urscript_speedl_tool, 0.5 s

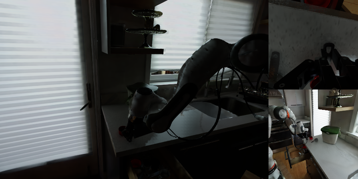R -14 513 689, -19 94 28, -85 -2 -52, 18. Camera 541, 1 30 95, 100 -3 0

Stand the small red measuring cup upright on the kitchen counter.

speedl(in_tool([-0.004, 0.002, 0.000, 0.00, -0.01, 0.00]), a=5)
rq_move(242)
